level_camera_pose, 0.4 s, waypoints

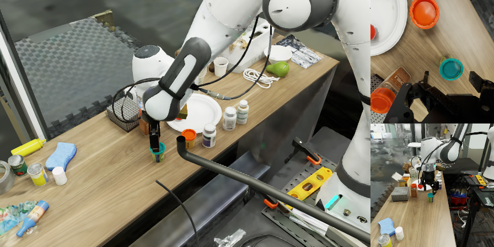R -99 837 762, 1 100 -1, 6 -1 -100, 75. Camera 912, 0 70 71, 100 0 0
R475709441501600499506499400075

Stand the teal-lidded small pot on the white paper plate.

R476707438500600500505500400074
